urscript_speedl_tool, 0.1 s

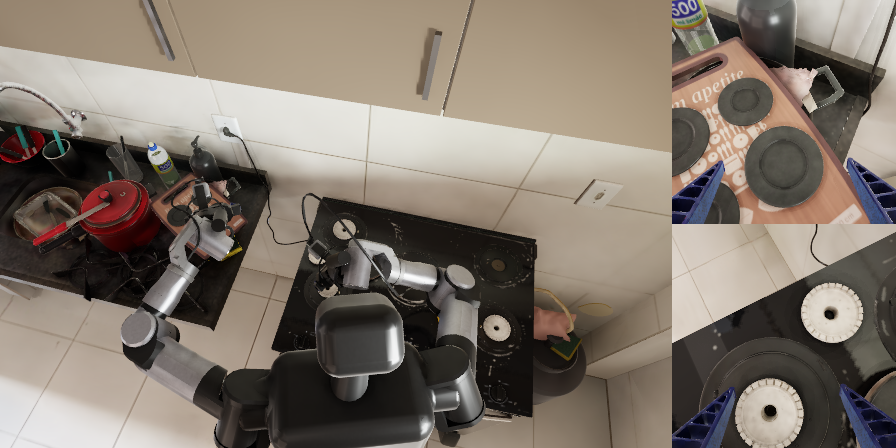R -59 1195 547, -40 85 35, 65 0 76, 82. L -404 1074 718, -21 60 77, 96 -2 27, 99. Camera 1251, -2 85 52, 100 2 0

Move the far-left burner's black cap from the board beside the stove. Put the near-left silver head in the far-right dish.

speedl(in_tool([0.118, 0.118, 0.073, 0.10, 0.01, -0.23]), a=5) # right
rq_move(50) # right
speedl(in_tool([0.000, 0.000, 0.000, 0.00, 0.00, 0.00]), a=5) # left
rq_move(10) # left
